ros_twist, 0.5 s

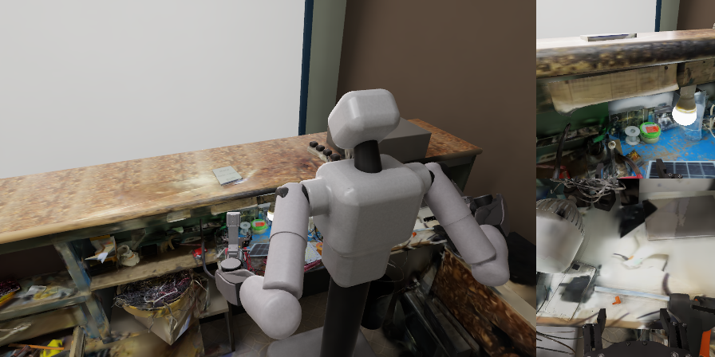R 193 -520 121, 68 5 -73, 2 -100 -5, 70. L 257 332 182, 94 -23 -26, -24 -97 -1, 70. Camera -653 486 961, 83 -25 -50, -29 -96 0

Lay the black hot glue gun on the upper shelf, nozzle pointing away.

right_twist: {linear: {x: -0.094, y: -0.148, z: -0.085}, angular: {x: 0.01, y: 0.27, z: -0.61}}
right_gripper: {position: 0.070}
left_twist: {linear: {x: 0.000, y: 0.000, z: 0.000}, angular: {x: 0.00, y: 0.00, z: 0.00}}
left_gripper: {position: 0.070}
